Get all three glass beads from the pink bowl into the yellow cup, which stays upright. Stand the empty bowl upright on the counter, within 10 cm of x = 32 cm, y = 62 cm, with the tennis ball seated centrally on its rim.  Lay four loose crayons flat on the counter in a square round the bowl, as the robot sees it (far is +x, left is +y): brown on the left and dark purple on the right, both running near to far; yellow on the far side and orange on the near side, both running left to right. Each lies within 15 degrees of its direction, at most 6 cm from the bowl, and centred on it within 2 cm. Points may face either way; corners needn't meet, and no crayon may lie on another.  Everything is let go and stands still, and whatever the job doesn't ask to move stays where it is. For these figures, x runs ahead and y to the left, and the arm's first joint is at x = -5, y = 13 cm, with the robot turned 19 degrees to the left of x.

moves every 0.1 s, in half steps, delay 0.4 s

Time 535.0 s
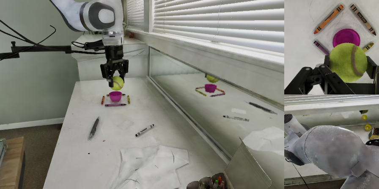C522 R473569443502600497563501577063e408446361

R489522524509502502490
R489520524509502502490
R488522523508504503490
R489516522508504503490
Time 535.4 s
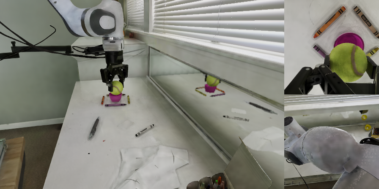C522 R472574443501600497563502577063e409447363

R490512520506504502490
R493508520507502500490
R493504520507502500490
R494504518507502500490
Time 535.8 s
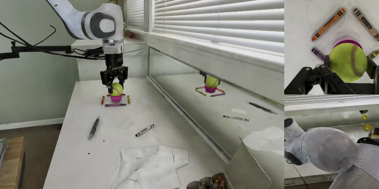C522 R471576444500600497563502577063e410448365

R492504517507502500490
R492504514506502502490
R494504508
R496502502
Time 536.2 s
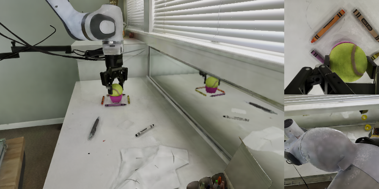C522 R471577445501600497564502577063e410449365

hold
hold
hold
hold
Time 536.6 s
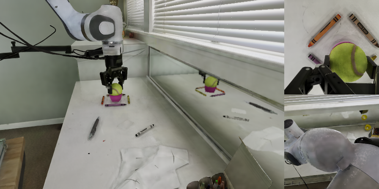C522 R471577447500600500564500576063e410449366

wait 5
R500500497500498500525
R500500497500498500525
R500500497500500500525
R498498499500500500519
R500466503500500500509
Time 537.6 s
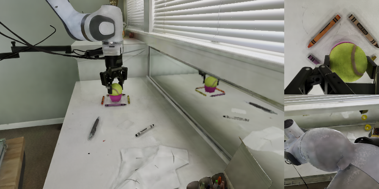C522 R471577447500600500564500577063e410449366

R500434503
R502394501
R502364497
R504346491
